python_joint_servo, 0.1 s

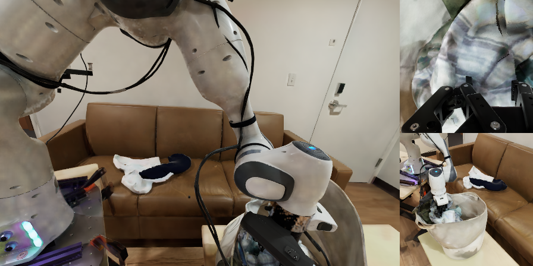R joints -21 44 -13 -110 21 152 -54, 498 -349 254, 0 1 -100, -10 99 1, 47. Camera 156 -459 722, 53 77 -36, 83 -55 7
arm.servo_j([-0.369, 0.765, -0.225, -1.921, 0.358, 2.658, -0.940])
arm.gripper.move(0.047)

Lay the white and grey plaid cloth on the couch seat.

arm.servo_j([-0.372, 0.763, -0.229, -1.920, 0.356, 2.654, -0.942])
arm.gripper.move(0.006)
